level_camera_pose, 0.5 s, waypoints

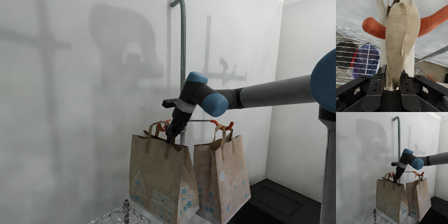R 16 264 817, -33 91 25, 60 0 80, 14. Camera 596, 0 17 98, 100 -1 0
R504566454467591525560500580014

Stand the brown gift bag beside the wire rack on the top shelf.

R501562446467591525560500580000
